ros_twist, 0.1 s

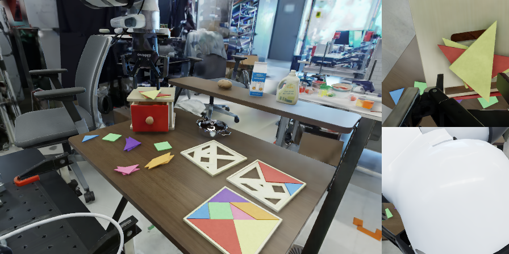R 636 239 141, 0 0 -100, 66 -75 0, 70. Camera 249 -348 318, 65 64 -41, 71 -70 4

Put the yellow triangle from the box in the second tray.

twist: {linear: {x: -0.001, y: -0.001, z: -0.026}, angular: {x: 0.00, y: 0.00, z: 0.00}}
gripper: {position: 0.071}
